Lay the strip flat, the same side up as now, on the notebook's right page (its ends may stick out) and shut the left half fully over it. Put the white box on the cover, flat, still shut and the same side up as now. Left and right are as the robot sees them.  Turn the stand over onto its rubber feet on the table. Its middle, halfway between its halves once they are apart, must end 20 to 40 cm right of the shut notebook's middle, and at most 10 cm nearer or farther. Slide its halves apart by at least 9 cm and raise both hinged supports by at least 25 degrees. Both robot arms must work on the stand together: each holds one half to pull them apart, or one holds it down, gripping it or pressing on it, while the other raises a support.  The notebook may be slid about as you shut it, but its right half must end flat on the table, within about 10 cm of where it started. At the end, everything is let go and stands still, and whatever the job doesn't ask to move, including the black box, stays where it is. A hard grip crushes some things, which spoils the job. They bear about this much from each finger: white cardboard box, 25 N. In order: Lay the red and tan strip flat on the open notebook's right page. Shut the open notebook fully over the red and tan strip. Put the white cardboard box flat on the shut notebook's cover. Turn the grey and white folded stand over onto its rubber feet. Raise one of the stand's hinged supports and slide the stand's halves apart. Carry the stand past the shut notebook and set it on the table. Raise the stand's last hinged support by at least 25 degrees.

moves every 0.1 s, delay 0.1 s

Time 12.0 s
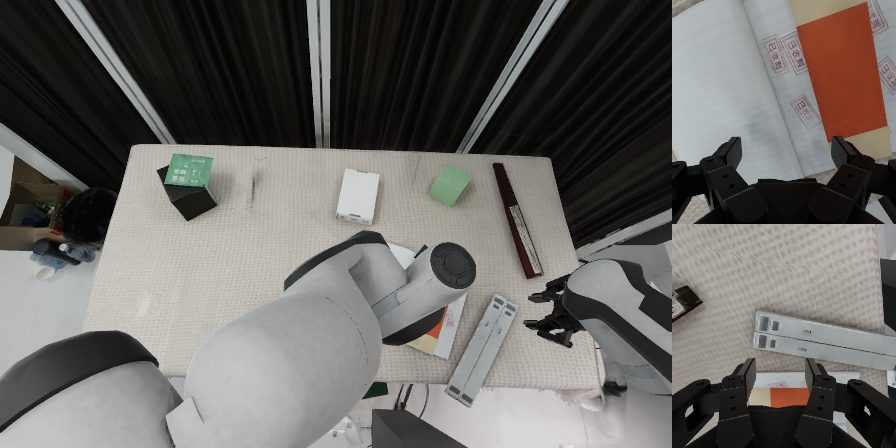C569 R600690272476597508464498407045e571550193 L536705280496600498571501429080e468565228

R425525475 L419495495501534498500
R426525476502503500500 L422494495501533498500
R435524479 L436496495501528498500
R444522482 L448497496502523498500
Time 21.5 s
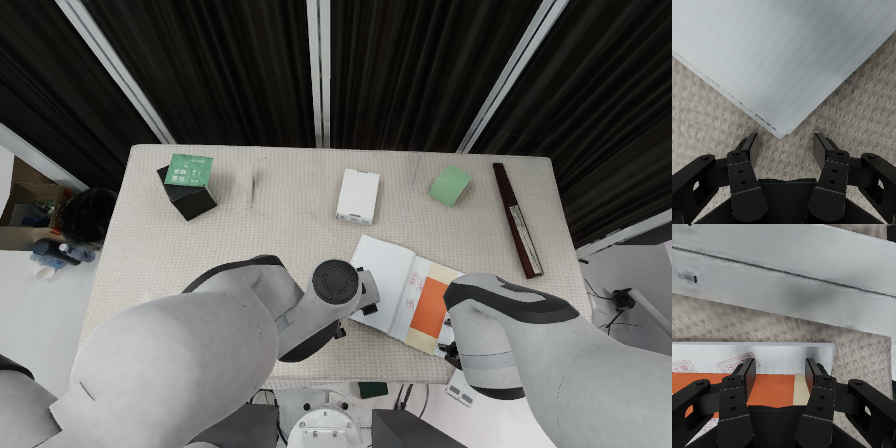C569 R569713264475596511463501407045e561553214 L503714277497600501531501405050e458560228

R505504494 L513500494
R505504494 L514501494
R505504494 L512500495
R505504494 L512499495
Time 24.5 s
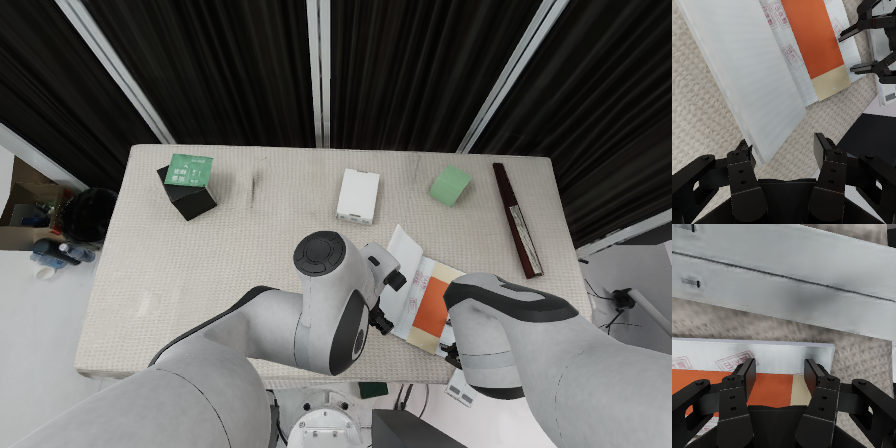C569 R569713264476596511463502407045e560554214 L525688271530595489564471429050e452553211

R502504494 L505491491498497502500
R502504494 L503492492
R502504494 L500494492
R502504494 L498494493
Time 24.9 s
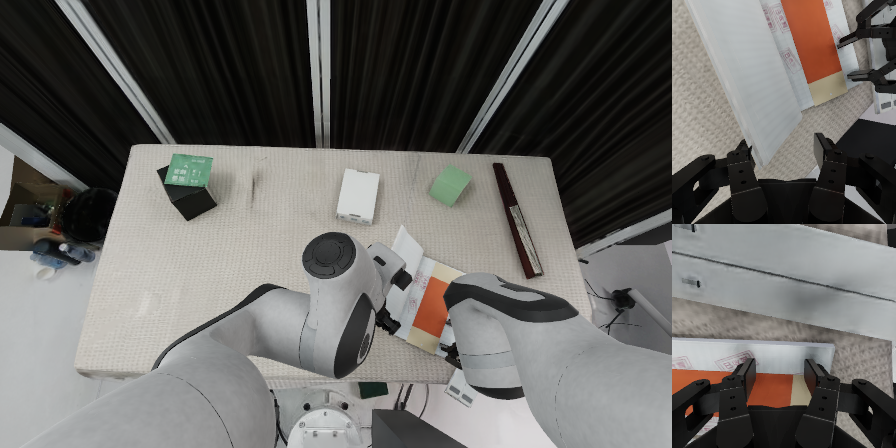C569 R569713264476596511463502407045e560554214 L527687271529595489568471432050e452553210

R502504494 L498495493
R502504494 L498495493
R502504494 L498494494
R502504494 L498494496
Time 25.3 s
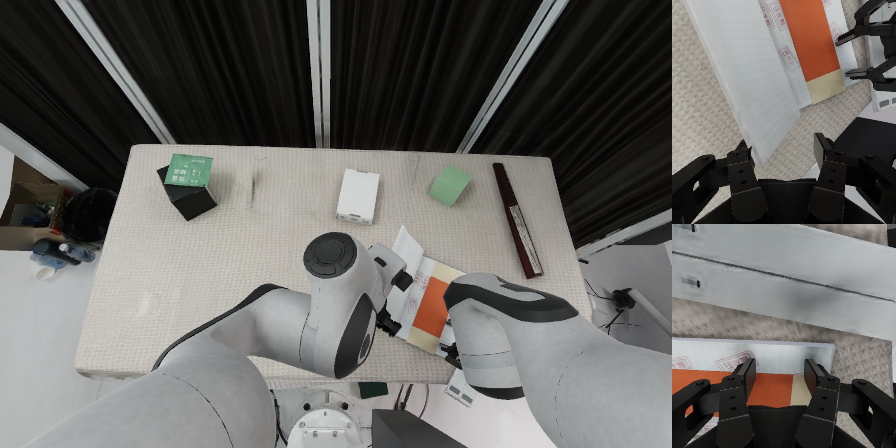C569 R569713264476596511463502407045e560554214 L527687270529595488567471432050e452553210

R502504494 L497495498
R502504494 L496497500
R502504494 L496499500
R502504494 L497502499
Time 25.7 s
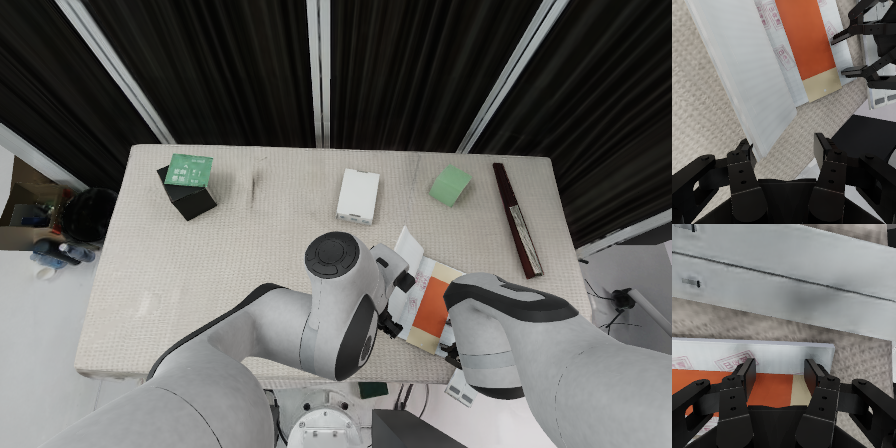C569 R569713264476596511463502407045e560554214 L527685269529595488567471432050e452552208

R502504494 L498503498
R502504494 L498503498
R502504494 L499502499
R502504494
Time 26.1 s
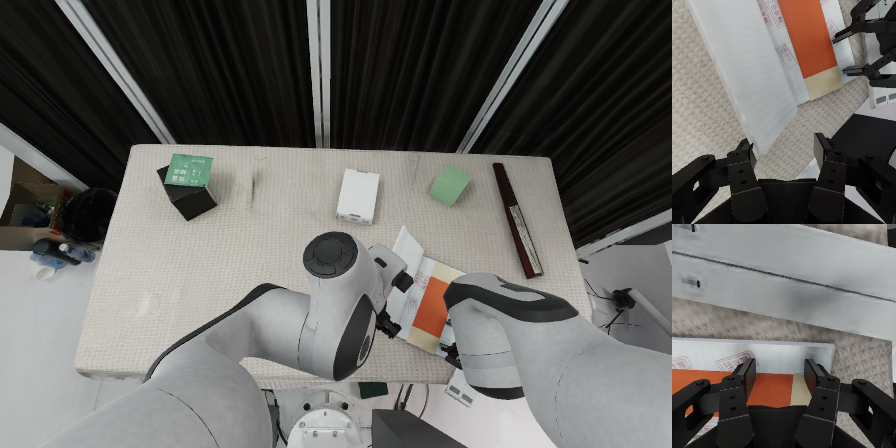C569 R569713264476596511463502407045e560554214 L527686269528595487567471432050e452552208

R502504494
R502504494
R502504494
R503490494
R503477495
R515469497 L506499500501497502500
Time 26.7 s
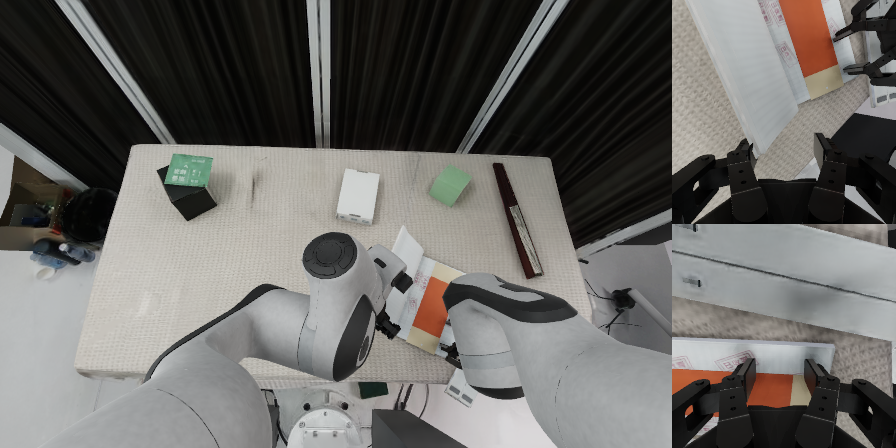C569 R570713264476597510465501406045e561553213 L526686269528595487567471432050e452552208

R526463498501503501500 L512498499501494505500
R546460501504504503500 L520496498501490509500
R559461502505504504500 L528494497500487512500
R569462504505504504500 L534494500501486513500
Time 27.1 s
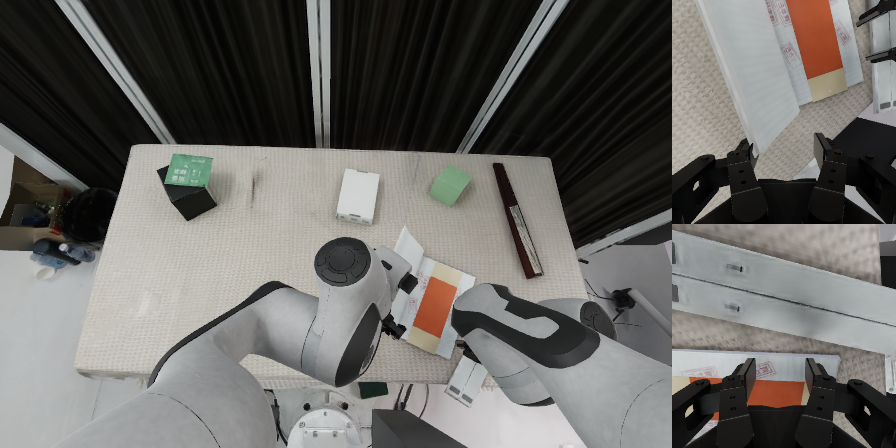C569 R579707266479598505466497406045e567552206 L528685269523597491574476437050e452552208

R575464508504504503500 L537496503501485513500
R577465511503502502500 L538500506501485514500
R579467511 L537504509501485514500
R581470510 L538508513502487515500
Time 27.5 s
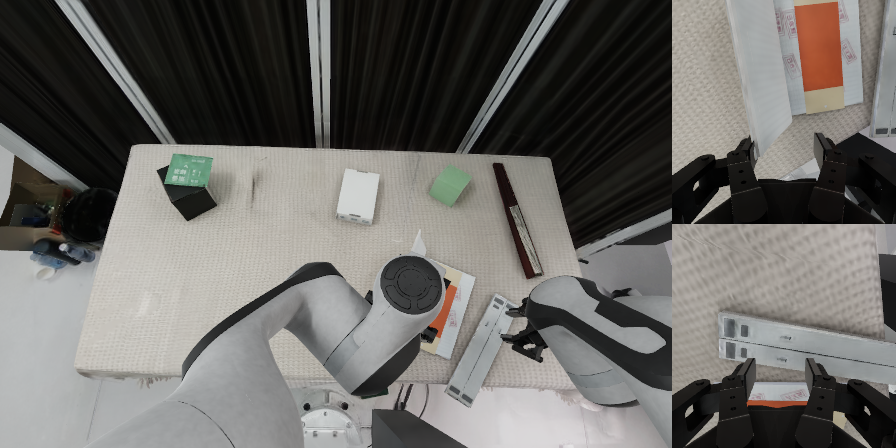C569 R602698269475596509462499407045e573551201 L537682267511599499586490449050e454553209

R585475507 L538511516502489515500
R586479505497499498500 L537515523502493514500
R586482504496499498500 L536518528503495513500
R576485503496499498500 L536522532503497513500
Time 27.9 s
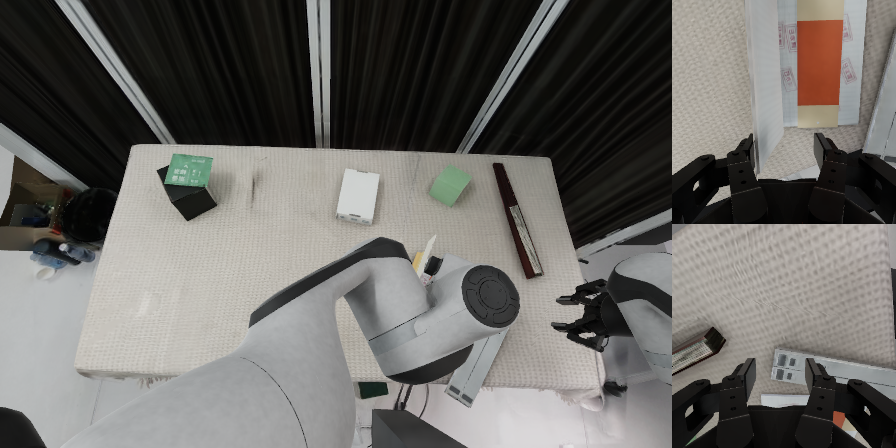C569 R625689274474596512462502407045e576552205 L547682269497600503591504458050e460557218

R566488502497499498500 L535525534503498513500
R543493499 L539529529503499513500
R525496496 L542531525504499512500
R511497493 L543537519505499512500
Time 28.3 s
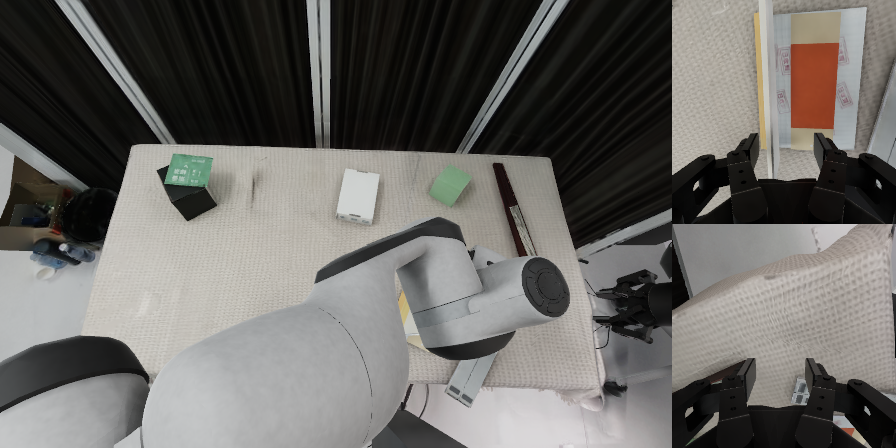C569 R643686277477597508465500406045e579556215 L558686275486599506590515459050e471566228

R505496492 L543541515505499512500
R504494492 L538545511505499511500
R504494492 L533547509504499509500
R503494493 L524546510504499506500
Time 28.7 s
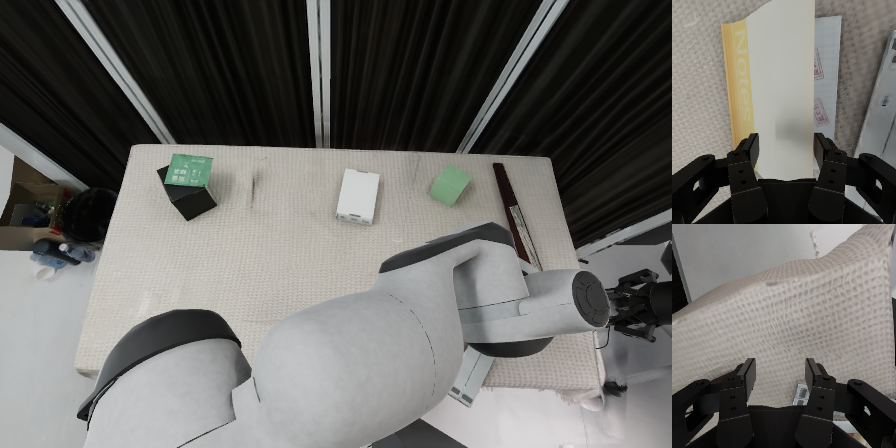C569 R644687277477597507465499406045e579556217 L568694274479598508589522459050e481576233

R502494494 L517543512503499505500
R500494497 L512537513504499504500
R497494499 L512532513504499504500
R496495501 L512519511504499503500
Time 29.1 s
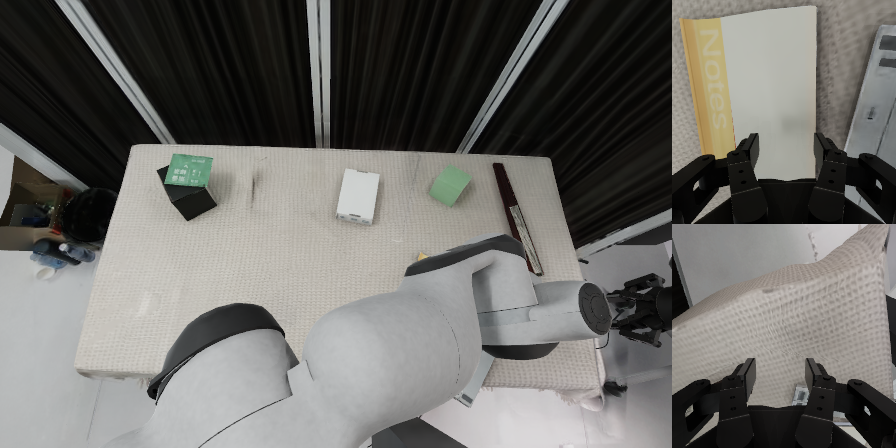C569 R646686275476597508463499407045e579556216 L574705273477597507588524460050e488585236

R496497500 L512508510504499503500
R497499499 L508486511505499503500
R497501498 L503469511505499504500
R498502498 L500460511504499504500
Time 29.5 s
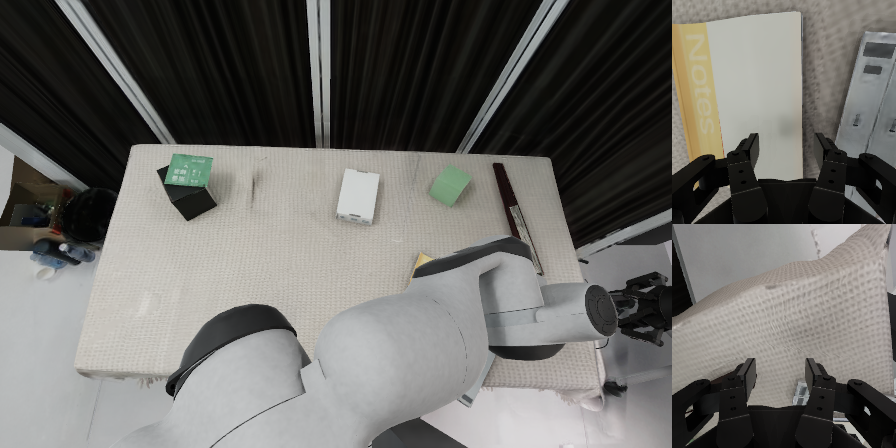C569 R645685275476597510463500407045e579556215 L577704273478597508588524460050e490586235

R499502499 L497455509503499504500
L496469506502499503500
L495485503500500503500
L495500502499500503500
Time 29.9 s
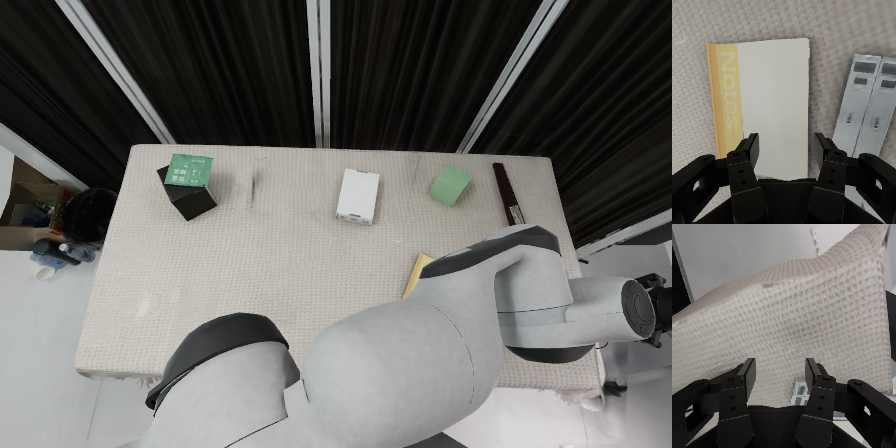C569 R644685275475596509463500407045e579556215 L579690275477597512589526461050e488582233

L494509501498500504500
L494511500498499504500
L494511501498499503500
L497509502
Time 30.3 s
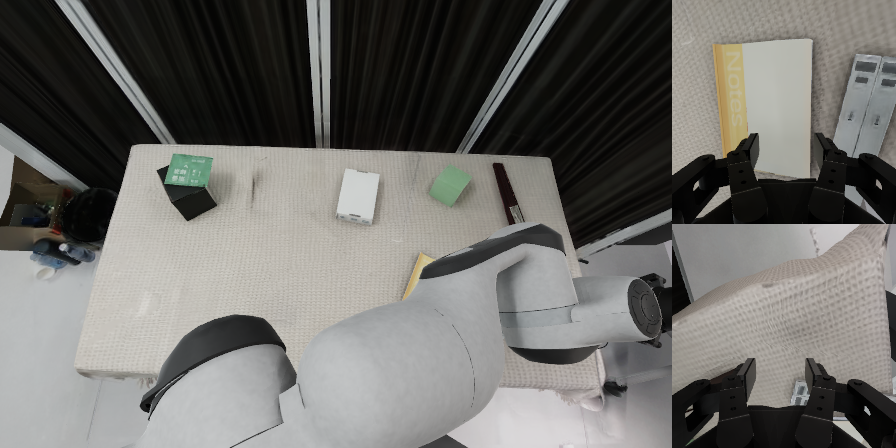C569 R644685275475596509463500407045e579556215 L578690275476596512588527461050e488581232

L499506503
L501503503
L503499502
L504497501
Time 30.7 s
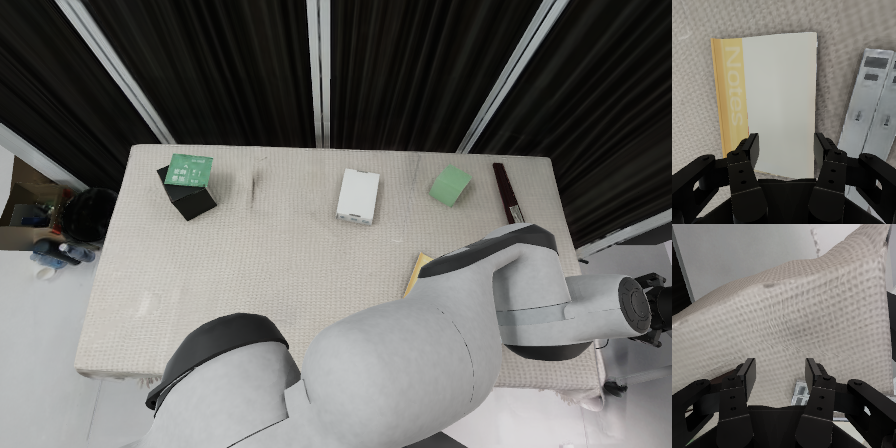C569 R645685275476597510463500407045e579556215 L576693275475596510588527461050e489582233

L503497501
hold
hold
L499502501
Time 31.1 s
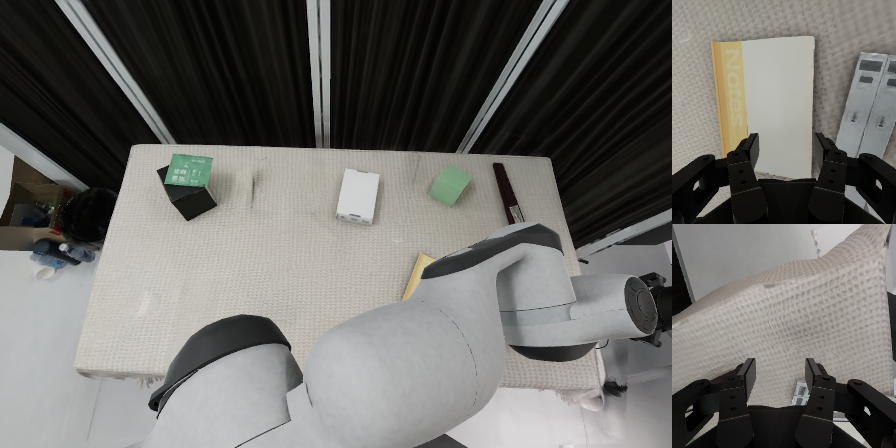C569 R645685275476597510463500407045e579556215 L577691275475596511588527461050e489582233

L499502500
hold
hold
hold
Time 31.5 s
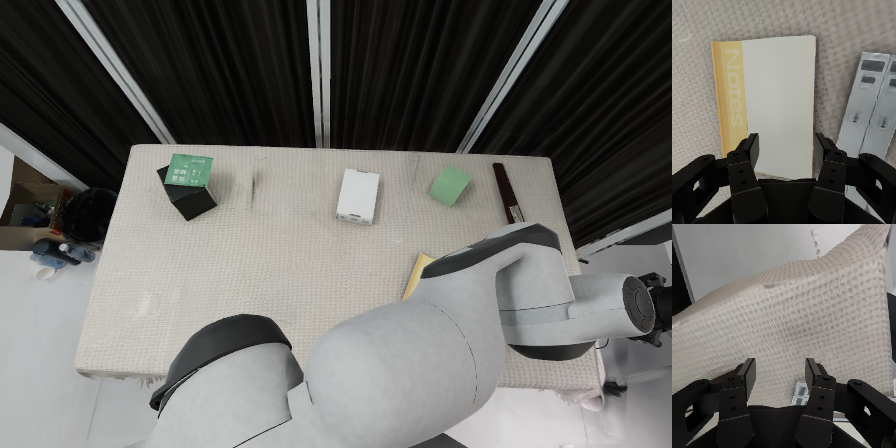C569 R645685275476597509464500407045e579556215 L577692276474596511588528462050e489583233

hold
R485502509500500501511 L490500510500506498506
R470503519500499501511 L480500521500511496506
R452505532500498502511 L467501534499517493506
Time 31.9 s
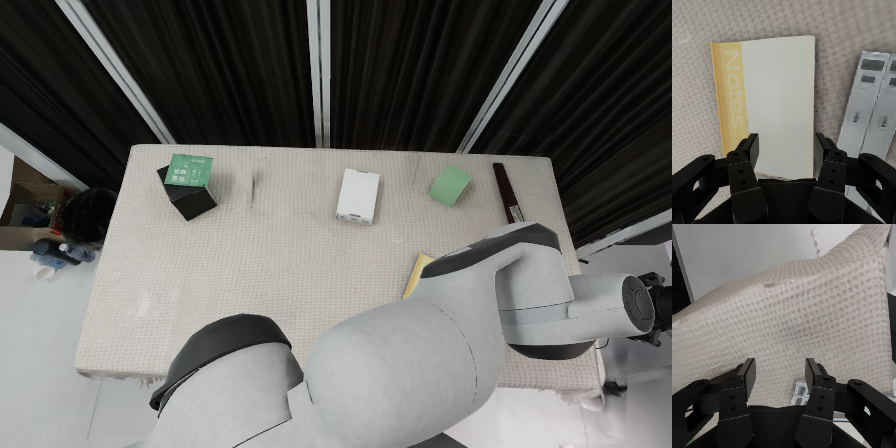C569 R644686276476597509464500407050e579556215 L577692276475596511587527459053e488582233

R439505540 L453500544500520492500
R431505544501498503500 L442498548501523491500
R429504545502499503500 L437496548501525491500
R429504545503499504500 L436496544502527490500
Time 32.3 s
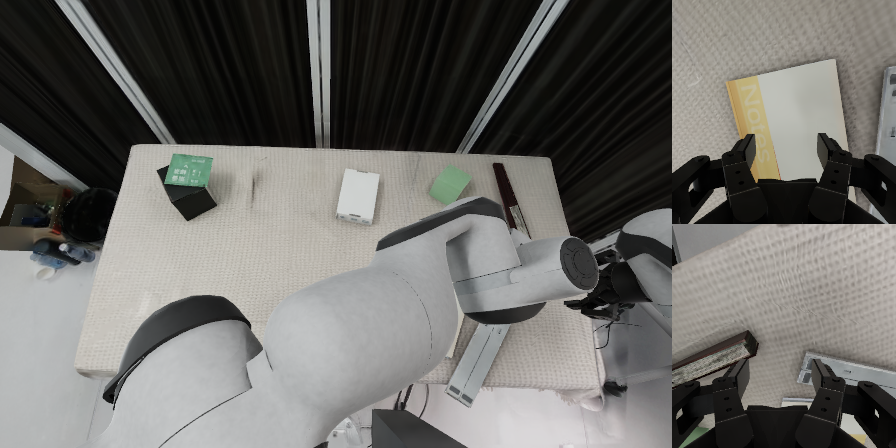C569 R626688288475597506469498405056e575556217 L568694291486598511579518442056e480579237

R430504545504500504500 L438496540502528490500
R431505545503500505500 L440497536501528490500
R432506545503500505500 L443497534501527490500
R433508546502500504500 L446498533500527490500
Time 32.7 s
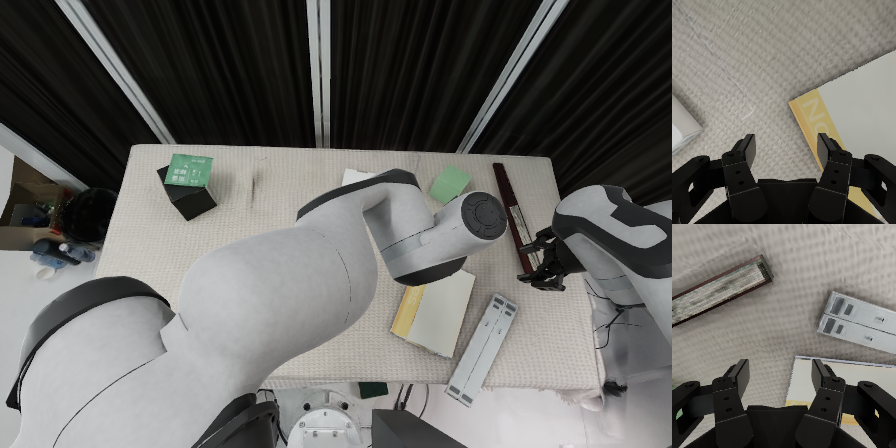C569 R601689303472596507473499404056e570556219 L549694311501599514559510420056e465573242

R435510548501500504500 L448498533499527490500
R436512551501500504500 L449498533499527490500
R437515554500500504500 L452499534499527489500
R437518555500500504500 L455501536499526488500
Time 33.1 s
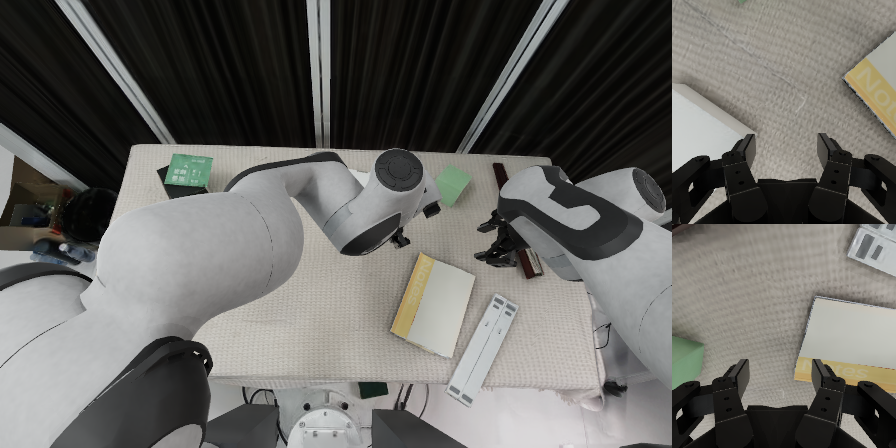C569 R582689313470595507476500403056e565557222 L533694324512599511539505408056e454573247

R437519556500500503500 L458503537499526488500
R436519557500499503500 L462504539499526488500
R435519557500499504500 L465503542498526487500
R436518556500500504500 L469503541498524488500
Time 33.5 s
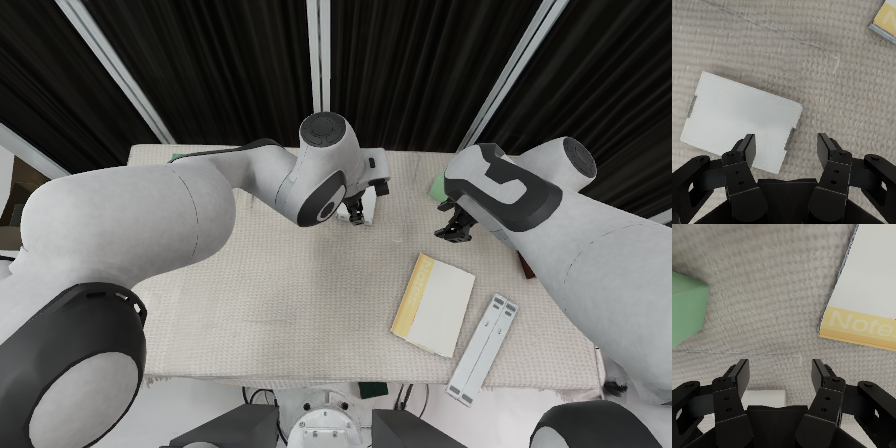C569 R559691328468594506481500402056e559562232 L514694338525597504509502400056e438577254

R438518555500500505500 L473502540497523488500
R445519550500500505500 L479503534498520490500
R452519545500500505500 L485504529498517491500
R468526533499501504500 L496510518499511493500
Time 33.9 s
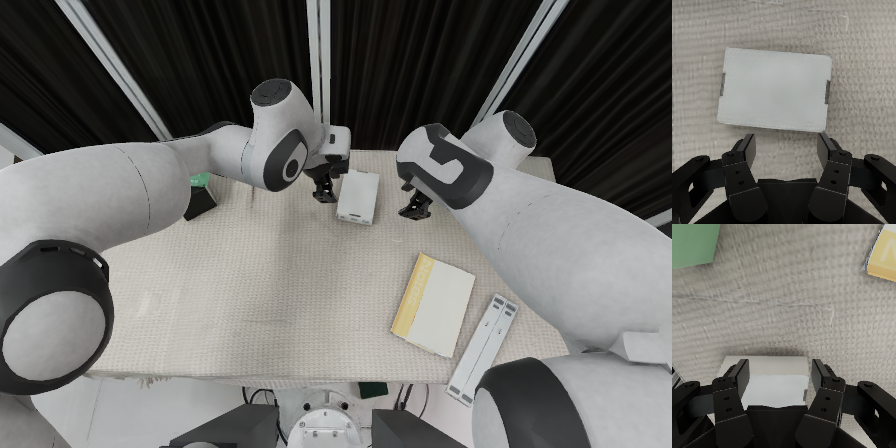C569 R541693341466594507484501401056e554568239 L502696350533594496488500401056e428586260

R482532523499502504500 L504514510499507494500
R492527515499503504500 L509511502499504496500
R497520511499503503500 L509505499499502497500
R498512510500503503500 L508498499
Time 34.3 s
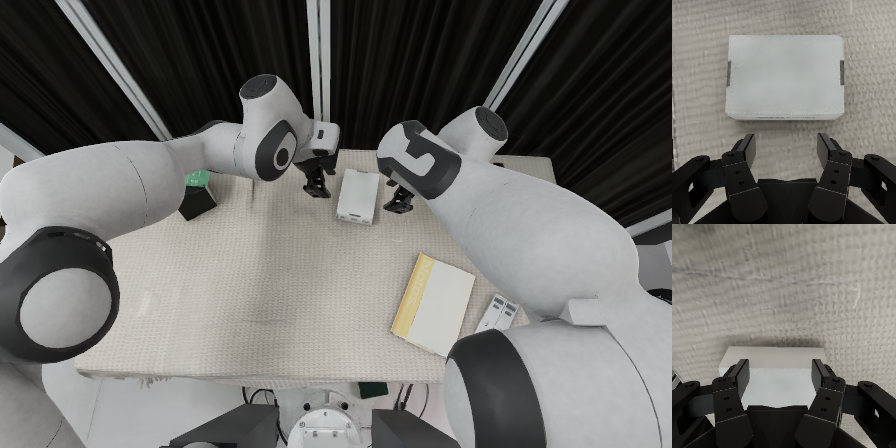C569 R537699344466594505484500401056e552572244 L501701353536593493483499401056e426592263

R498507510500502504500 L507494499
R498506509500502504500 L506493499
R498506508500502504500 L505493499
R499507506500502503500 L504495498
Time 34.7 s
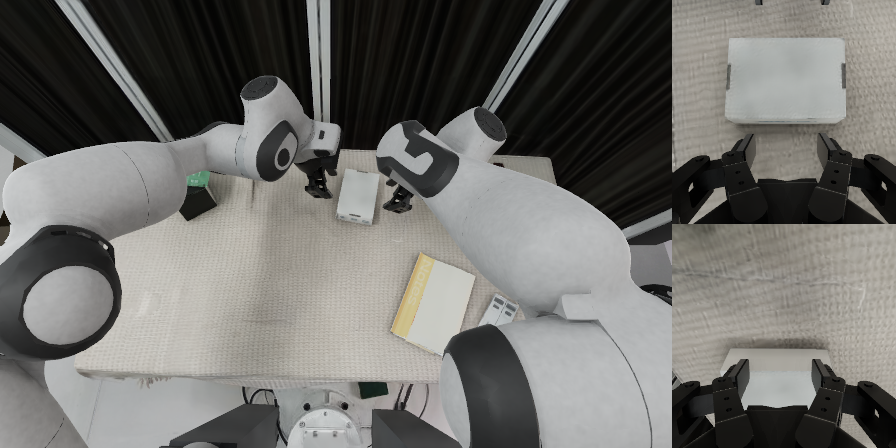C569 R537700345465594506483500401056e551573245 L503701353537593493483499401056e426593264

R499507504 L501497498
R499504502 L499499499
R499501501 L497500499
L497500499
